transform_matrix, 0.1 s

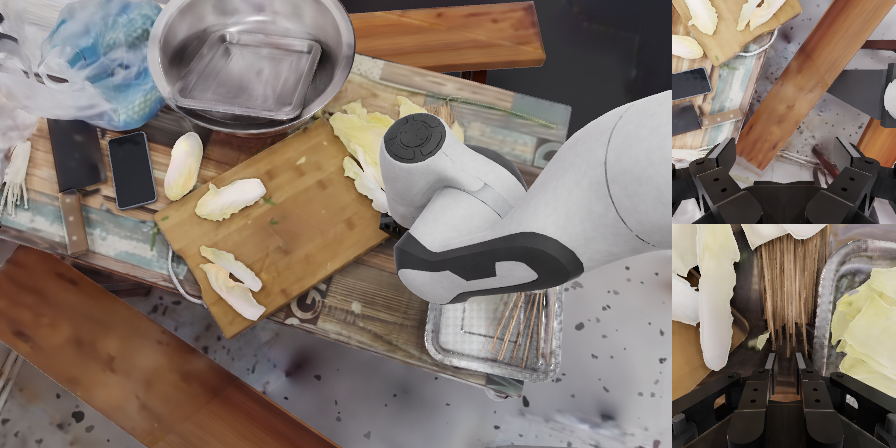R 420 -149 29, -3 -17 -98, -23 -96 18, 16. L 331 377 326, 1 0 -100, -100 1 -1, 85. Camera 130 21 869, 37 -3 -93, -9 -100 0
right matrix: 0.974 -0.225 -0.031 0.420 -0.227 -0.958 -0.174 -0.149 0.010 0.176 -0.984 0.029; gripper: 0.016
left matrix: -0.012 -1.000 0.008 0.331 -1.000 0.012 0.005 0.377 -0.005 -0.008 -1.000 0.326; gripper: 0.085

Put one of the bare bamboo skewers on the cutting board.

right matrix: 0.978 -0.205 -0.041 0.421 -0.209 -0.963 -0.173 -0.149 -0.004 0.178 -0.984 0.025
